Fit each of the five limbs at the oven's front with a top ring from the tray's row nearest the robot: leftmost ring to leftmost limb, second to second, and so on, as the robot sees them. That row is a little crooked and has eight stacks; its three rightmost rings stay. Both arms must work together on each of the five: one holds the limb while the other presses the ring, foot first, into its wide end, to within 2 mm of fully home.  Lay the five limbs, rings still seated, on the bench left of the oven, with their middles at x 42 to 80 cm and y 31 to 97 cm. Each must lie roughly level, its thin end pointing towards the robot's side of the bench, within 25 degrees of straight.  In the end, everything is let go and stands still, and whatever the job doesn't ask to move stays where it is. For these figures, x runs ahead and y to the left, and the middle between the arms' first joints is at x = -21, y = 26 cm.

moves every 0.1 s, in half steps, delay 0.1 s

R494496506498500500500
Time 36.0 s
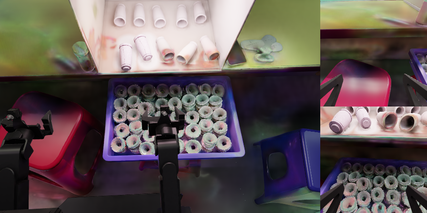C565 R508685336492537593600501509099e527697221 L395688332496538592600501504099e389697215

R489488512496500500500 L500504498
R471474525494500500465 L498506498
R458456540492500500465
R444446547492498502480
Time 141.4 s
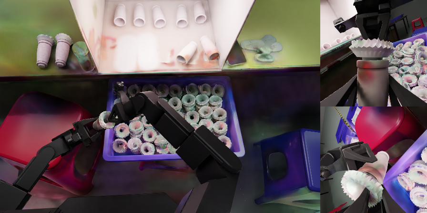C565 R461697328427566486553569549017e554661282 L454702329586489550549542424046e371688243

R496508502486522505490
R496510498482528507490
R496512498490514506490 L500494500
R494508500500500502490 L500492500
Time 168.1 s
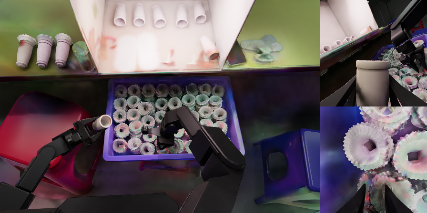C565 R509744316480593470501531595029e555658284 L455701329587488549549542424046e374690240

R498494508
R498494506
R498496504
hold
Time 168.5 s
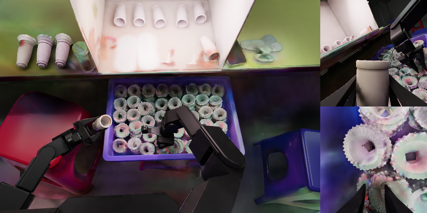C565 R509744317479593470501531595029e555658284 L455701329587488549549542424046e374690240

hold
R502500500500498500487
R502500500500498500487
R502500502502500500494
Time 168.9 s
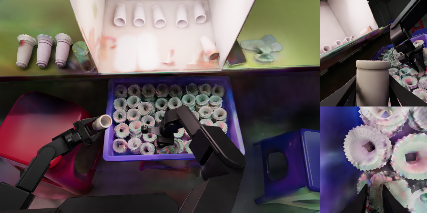C565 R508744317479593470501531595018e555658284 L455701329587488549549542424046e374690240

hold
hold
hold
R500502498500500500483
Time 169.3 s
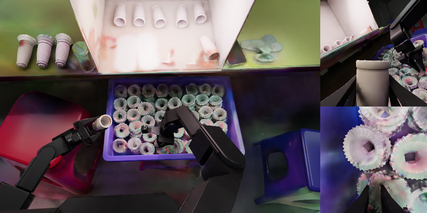C565 R508744317479593470501530595018e555658284 L455701329587488549549542424046e374690240

R500502498500500500483
R500502498500500500484
R500502498500500500484
R500500498500500500484
R500490502
R498482504
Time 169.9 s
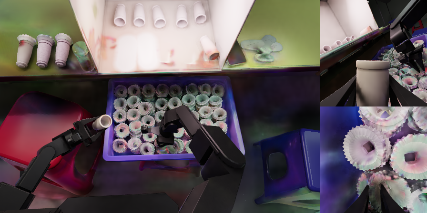C565 R508743317480593470500530595017e556657284 L455701329587488549549542424046e374690240

R498460508502508504490
R503438512506514506490
R506426510510518508490
R496424506512522511490
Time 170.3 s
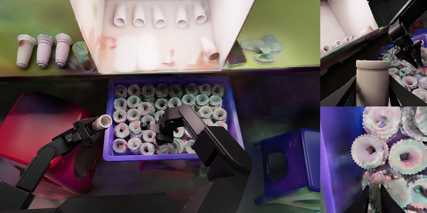C565 R508733320474593476509528596017e561655281 L455701329587488549549542424046e374690240

R482424499511522513490
R473430487509522514490
R471434487509522514490
R468432490509520514490
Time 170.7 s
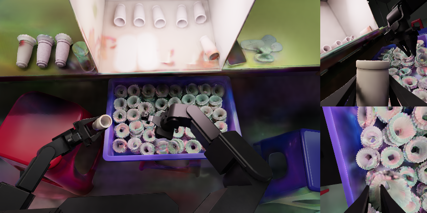C565 R503719321463592490526521594017e570651274 L455701329587488549549542424046e374690240

R464432492509522514490
R462432492509522514490
R459436488509522514490
R456438490509522512490
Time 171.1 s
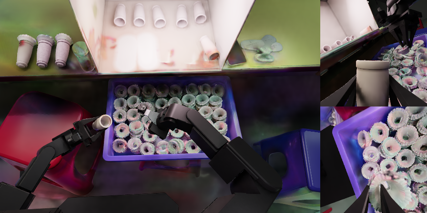C565 R496706323455589505542516589017e574651268 L455701329587488549549542424046e374690240

R450440490509520512490
R448440491511520515490e491532480
R444442491511522515490e481540483
R432446489509522516490
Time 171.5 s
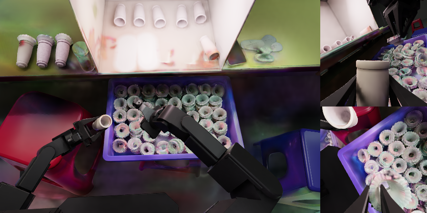C565 R489695324451585521558513580017e573655266 L455701329587488549549542424046e374690240

R428446491511518515490
R432448493511520515490
R430454491509520516490
R426458488509520516490
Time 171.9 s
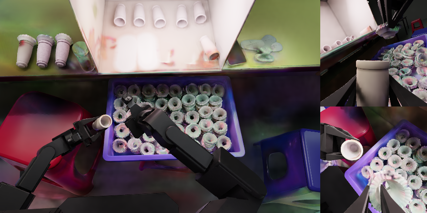C565 R477685324450578538571512570017e565664267 L455701329587488549549542424046e374690240

R424466488507518514490
R427476486505514512490
R447490485502508508490
R457506486500500506490
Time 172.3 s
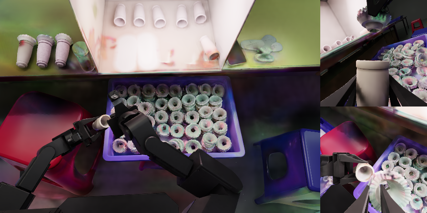C565 R465678325450571549578514561017e555671270 L455701329587488549549542424046e374690240

R468516492500502502490
R468522490498502502490
R472520491
R484524495
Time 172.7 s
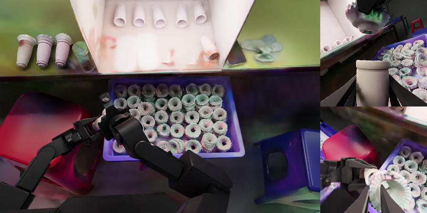C565 R460679323449570551579513560017e550674271 L455701329587488549549542424046e374690240

R490526498498498500490
R490528496
R490530494496498498490
R490526494
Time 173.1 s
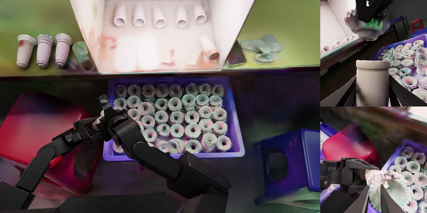C565 R459682324449569551578513561017e549675270 L455701329587488549549542424046e374690240

R490522496
R492518494498498500490
R494516496
R498514496
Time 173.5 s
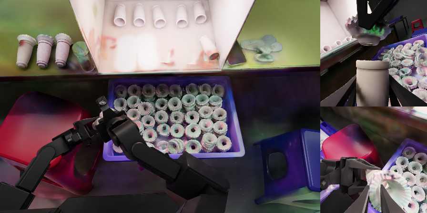C565 R458683324448569551578513562017e548676270 L455701329587488549549542424046e374690240

R498514496
R498512496
R498512496
R498510496
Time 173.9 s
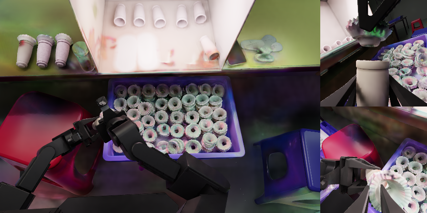C565 R458684323449569551578513562017e548676270 L455701329587488549549542424046e374690240

R498506496
R498502498
hold
hold
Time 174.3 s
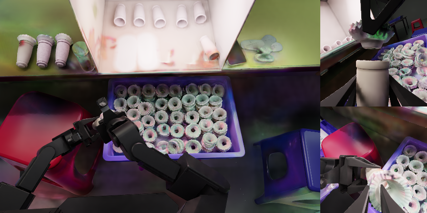C565 R457685323449570550578513562017e548676269 L455701329587488549549542424046e374690240

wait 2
R498502500
R498504500
R498508500500498504490
R498512498500496506490
R502516498498498504490
R506514502498498504490
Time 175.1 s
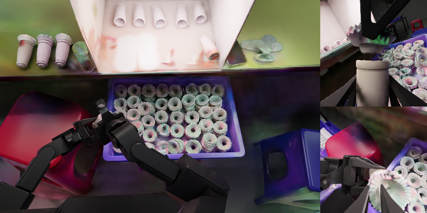C565 R455686322445568548575515564017e548677268 L455701329587488549549542424046e374690240

R508506504
R514506507
R514504507
R514504507
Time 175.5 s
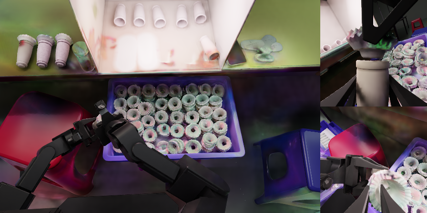C565 R454687322443567547574517565017e548677267 L455701329586488549549542424046e374690240

R514504507
R514504507
R512504505
R504500500
hold
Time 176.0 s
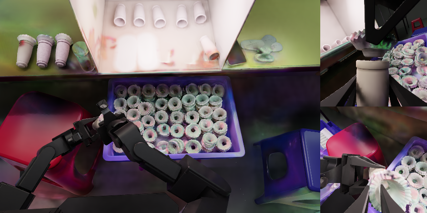C565 R456688322444568548575517564017e549677267 L455701329586488549549542424046e374690240

hold
R500498500
R500498502
R500502504
R500506506
R498512506
R494516506
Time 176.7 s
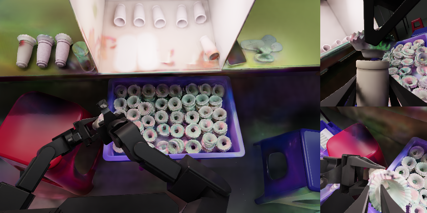C565 R456688323443567548575517565017e549677267 L455701329586488549549542424046e374690240

R492518504500498500490
R492516500502496500490
R494518498504490498490
R494518498506486496490
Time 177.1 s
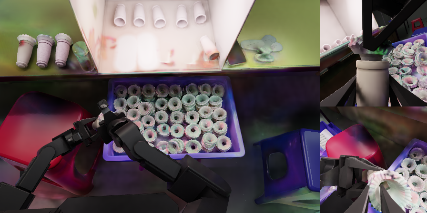C565 R454690324441565548572515568017e549677267 L454701329586488550549542424046e374690240

R496518502500496496490
R496516504496504498490
R492512506488516501490
R490514508482526501490
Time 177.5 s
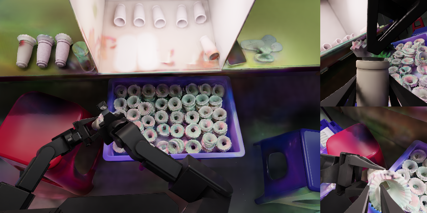C565 R454691324442566548574517565017e549677267 L454702329586490550549542424046e374690240

R488514501488516501490 L502494498
R488516497 L502492498
R492518498502494498490 L502492498
R494520498506488496490 L502494498
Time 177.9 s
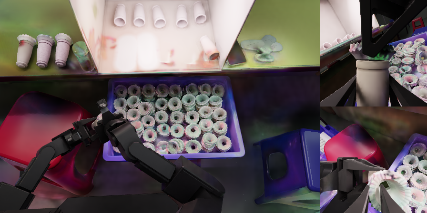C565 R453692325444567549577520561017e545679267 L454702330586489550550542424046e374690240

R500516498504492496490 L504496498
R502512498500496496490 L506494496
R504506498 L506496496
R508498498 L506496496
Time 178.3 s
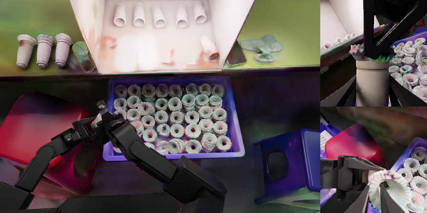C565 R453692325443566549575517564017e547679266 L453702330586489550550542424046e374690240

R510492498 L504496498
R510488498
R508492500
R506496500 L498504504
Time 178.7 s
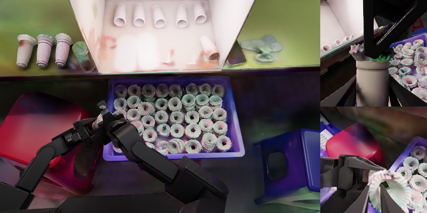C565 R454691323443566548574518564017e548678266 L455701329587488548549542423046e374690240

R504498500 L494506504
L494506504
L494506504
L496506502
L496506502
L496506502
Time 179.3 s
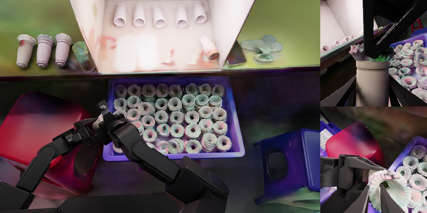C565 R455691323443567548574518564017e548678266 L455701328587488548548542423046e374690240

L496504502
L496506502
L496504502
L496502502
hold
R502500502500500500515
R502500502500500500515
R500500502500500500513
R492496500
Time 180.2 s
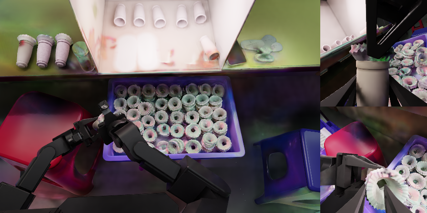C565 R456691324444568548575517564030e549677266 L455701329587488549549542424046e375690240

R492494500
R494496500
R494498500
R500490496
R506484492
R523472487502502500500 L496500500
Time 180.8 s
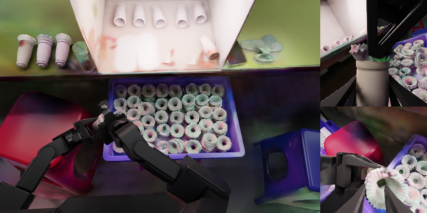C565 R456691323444568547574517565030e550677266 L455701329587488549549542424046e374690240

R541460486 L494498500
R562466499506510500500 L478486503494492500490
R572476511506516498500 L464474504490488502490
R571486517506516498500 L450458502490484502490
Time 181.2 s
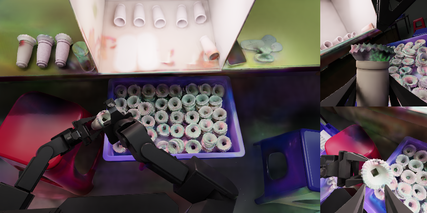C565 R465683324446566552578516560030e556674264 L451700331584492554553538424046e373690238

R571492517506516498500 L446450501486484501490
R575498522504518496500 L444448503488484501490
R571496523504518496500 L441446509490482502490
R571494525504518496500 L441452511488482501490
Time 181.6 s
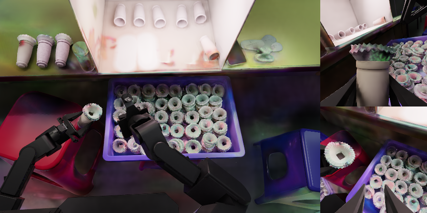C565 R478680330454564562585512551030e562671261 L439693333575501566563527427046e369689233

R571496525504518498500e526494469 L441454511486482501490
R573498528504518498500e524496469 L441456515486482501490
R573502528502520498500 L441458517488482503490
R577504532502520494500 L441460521488482503490
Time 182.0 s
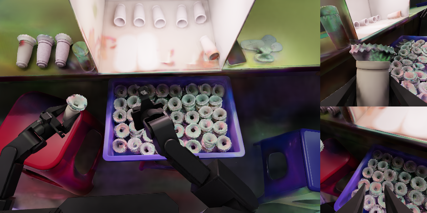C565 R491676336462561570590509542030e566669258 L426687337566512574572518433046e367688231

R577502532502520494500 L441456525488482503490
R576502534502520496500 L441458529488482503490
R574500536504520496500 L442448535490482504490
R576502536504520496500 L440448537490482504490
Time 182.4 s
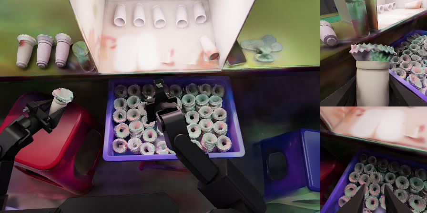C565 R503674343472559576595507530030e570666256 L414684342554526580581509442046e364687232

R574500536504520496500 L442450537490482504490
R576498538504520496500 L440456537490482504490
R574498538504520496500 L442456539490482504490
R576496540504520496500 L438462541486480503490
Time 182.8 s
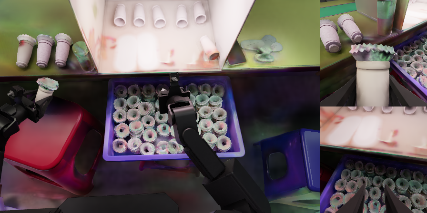C565 R516673350482556581598505518030e572665255 L401679349543538582588504452046e362684238

R576492542504520496500 L440464543488480501490
R576488544506520496500 L438472545486480503490
R576490544506520496500e500498504 L436478545484480503490
R576494544504520496500e496500506 L438478549484480501490
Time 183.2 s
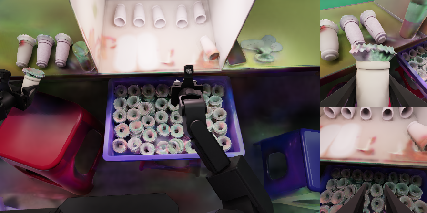C565 R529671358493553584600503507030e573663256 L390675356530549582594501465046e361681246

R574494546506522496500 L436478549484480501490
R566494547506520496500 L437482551484480501490
R562498547506518498500 L435484551484480503490
R564500551506518498500 L439490553482480505490
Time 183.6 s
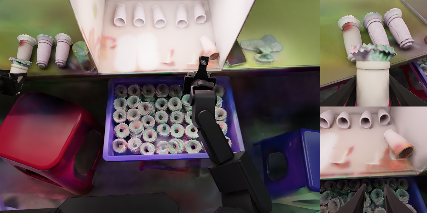C565 R542669367505549587600501494030e572662259 L378672366519559578598497479046e360675257

R562504551504518498500 L439494553480480505490
R548508546502512498500 L447500554480482505490
R538512540500506498500 L447504556480480505490
R525512523 L451512556480480503490
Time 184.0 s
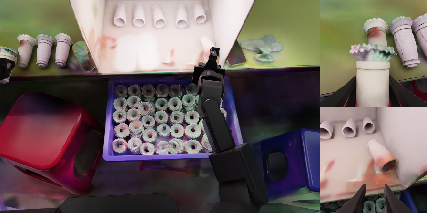C565 R551669376512546588599500487030e571661263 L365672376506570571600497494046e359667268

R515510511 L457514558480482503490
R502506504 L469524557480486503490
R500504502 L484526551484490501490
R498502502 L494526540488494501490
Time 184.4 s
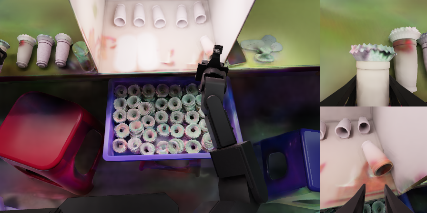C565 R553670377513547587599499485030e571661264 L356674386498578563600498506046e360657278

R498504502 L499526530490496502490
L501522526494498502490
L505514526
L505512522
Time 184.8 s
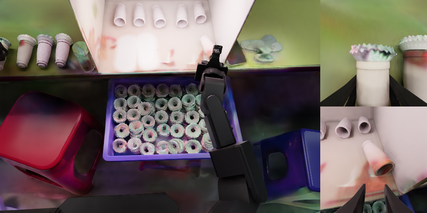C565 R553671377513547587599500486030e570661264 L353679391496580560599498510046e361651284

L507508518496500504490
L507506516
L511504519
L509504518
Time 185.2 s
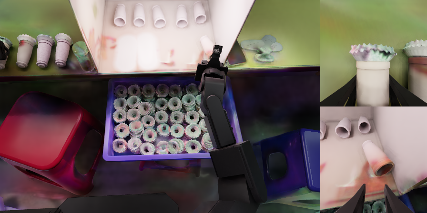C565 R553671377513547587599500486030e570661264 L352681393495580559599498511046e362648287

L509504516
L512500511
L512496509
L512494507
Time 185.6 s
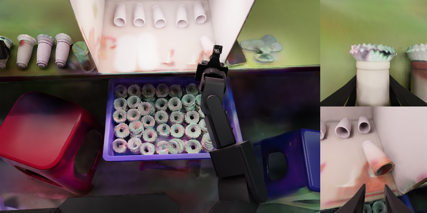C565 R553671377513547587599500486030e570661264 L352682394495581559599498511046e363646288

L512494507
L512492509
L512492509
L510492506
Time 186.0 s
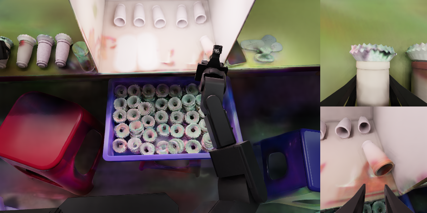C565 R553671377513547588599500486030e570661264 L353682395495581559599499511046e363646288

L506496504
hold
hold
hold
R500504508 L500498500500500500517
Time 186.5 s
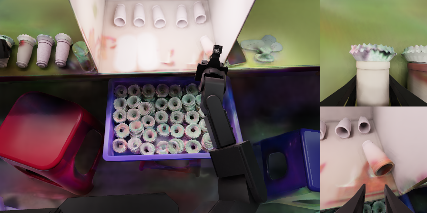C565 R553671378513547587599500486030e570661265 L353681395495581559599499510046e363646289

R501510516 L500500500500500500517
R502524534 L500492494500500500515
R506536548500502500500 L503486488
R508540548 L505466476504504500500
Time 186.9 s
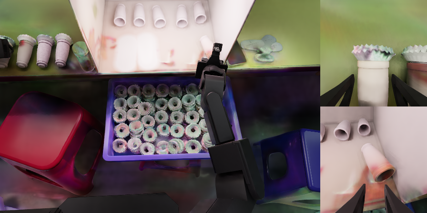C565 R554673384513544589599500485030e568661268 L354679395495581559600500510061e363647288

R508540542 L504454462506506500500
R509526524 L504458450512514501500
R506514510 L505452446518520501500
R488508503 L517458445520524501519
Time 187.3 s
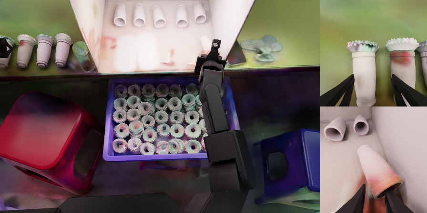C565 R555677390514546588599500484030e564660273 L359671388501578563600500498061e360653282

R474504505 L533468446522528501519
R464502506 L539482444520528501510
R462498504 L539490442520528501500
R474498503500498496471 L539492442520526503500
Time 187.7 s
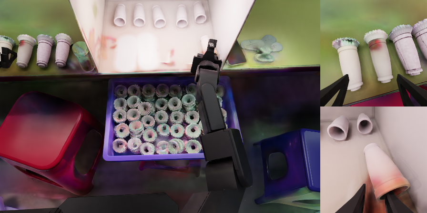C565 R550679391514546588599501484030e562661274 L370666378516569570597502476079e357661272

R482496501502498496471 L541494442518526503500
R492492500502500498485 L547496444518528501500
R492492498500498498485 L543500446518528501500
R489476485502498498485 L543504444518528501500
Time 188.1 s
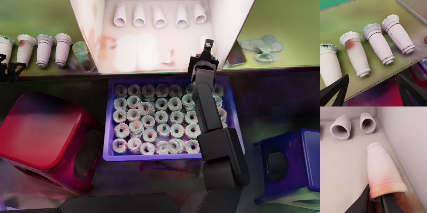C565 R548679391514546587599501484016e561662275 L382666369532560574589507456079e355667263

R487460475 L543506444518526501500
R480452459504496496490 L545508446516528503500
R485456445502498494490 L547508448516528503500
R483470433500498494490 L547508448516528503500
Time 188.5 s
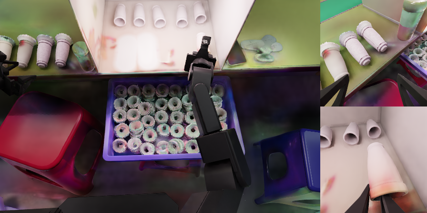C565 R544670385513546588599502484016e562662273 L393666361547549573578515440079e354671256

R471474433500496496490 L553516446516528503500
R461478432498488498490e516516461 L555520449514530503500
R459484432494482498490e520512459 L557522449514530505500
R463490432492480500490 L554522451514528505500
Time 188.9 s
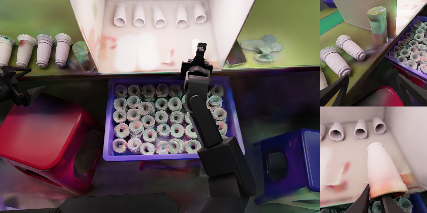C565 R536667373507550586600503491016e566664267 L405667353562540567564525427079e353673252

R461492434492476498490 L557522449514530503500
R459496436490476500490 L558524451514530503500
R455502436488476501490 L560522453514528503500
R453506440488474501490 L568522453514530503500
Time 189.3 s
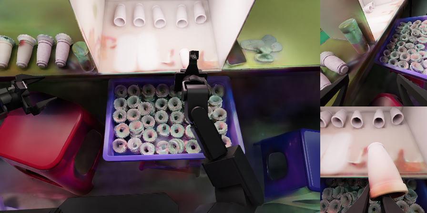C565 R526667362491557582600505507016e569664262 L415670345574534558547536419079e354674251

R453508440488474499490 L572522451514532501500
R453510442488476499490 L570522453514530501500
R449512441486476501490 L568520453514530501500
R447516443486474501490 L572520453514532501500
